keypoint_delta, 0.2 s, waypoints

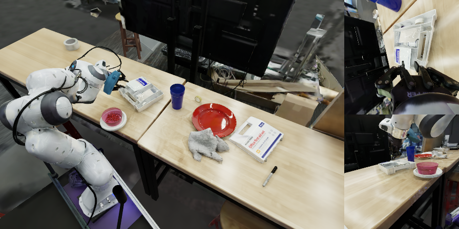R -290 848 966, 55 71 44, -53 71 -47, 39. Camera 959, 0 76 65, 100 0 0

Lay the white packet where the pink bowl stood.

R497509508493500507495500506
